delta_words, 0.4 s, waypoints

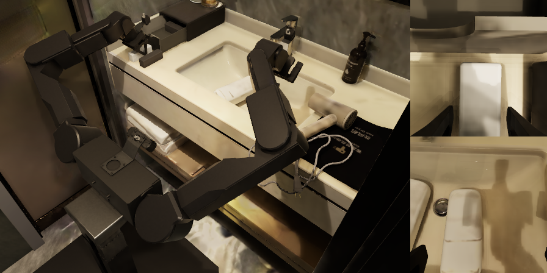R 251 634 924, 41 75 52, 78 0 -63, 99. L -264 733 1216, 28 91 31, 73 1 -68, 46. Base. Camera 760, 0 71 70, 100 0 0

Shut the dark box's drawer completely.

R open 1 L right 16 up 38 away 29 tipaway 8 cw 1 tipright 7 open 1 B500500500
